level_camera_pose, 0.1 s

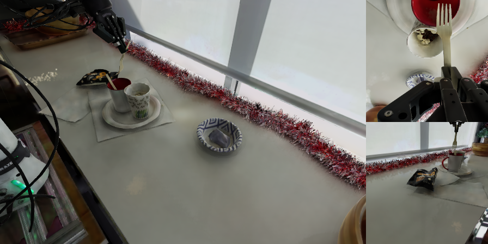R -189 247 620, 43 88 -20, 34 4 94, 9. Camera 494, 2 68 74, 100 -3 0
R453562405543588480534504594009

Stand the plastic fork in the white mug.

R449561407555582484527500596000
